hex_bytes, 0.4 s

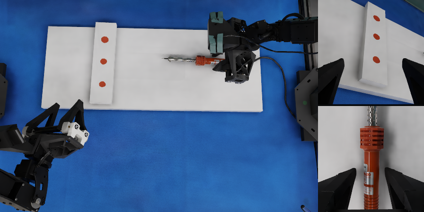R 170 752 273, -44 90 0, 2 1 100, 32. L -183 663 134, 20 32 92, 85 -53 0, 65. Camera 786, 3 98 20, 100 -3 0

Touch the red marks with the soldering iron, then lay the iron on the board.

8DC7F255D7FE8057F573E800800800800800800000
